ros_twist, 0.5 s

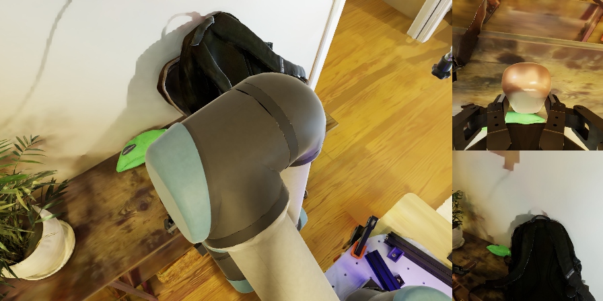R 499 156 385, 61 5 -79, -8 100 0, 46. Camera 191 240 1226, 38 -31 -87, -63 -78 0

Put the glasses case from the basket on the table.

twist: {linear: {x: 0.036, y: 0.003, z: -0.035}, angular: {x: 0.01, y: -0.18, z: -0.07}}
gripper: {position: 0.006}
